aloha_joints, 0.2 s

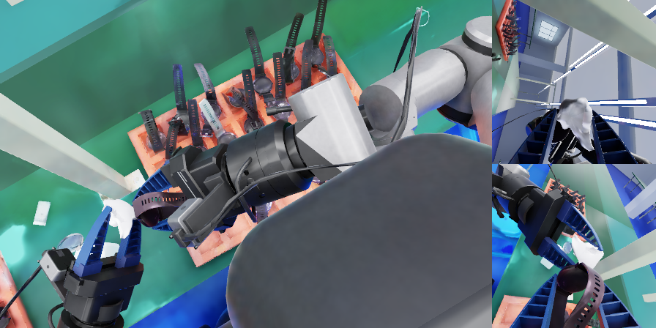R joints -46 -47 49 -145 136 -56 77, 256 105 311, 22 84 -50, 87 6 48, 45. L joints 32 24 4 -120 -36 -58 -87, 268 144 321, 62 -72 31, 13 48 87, 44. Camera 129 26 897, 19 -12 -97, -52 -86 0
[0.561, 0.427, 0.061, -2.086, -0.632, -1.006, -1.518, 0.43, -0.801, -0.812, 0.849, -2.525, 2.375, -0.979, 1.337, 0.44]

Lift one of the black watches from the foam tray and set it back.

[0.558, 0.416, 0.046, -2.069, -0.638, -1.015, -1.499, 0.00, -0.801, -0.813, 0.846, -2.526, 2.373, -0.982, 1.338, 0.00]
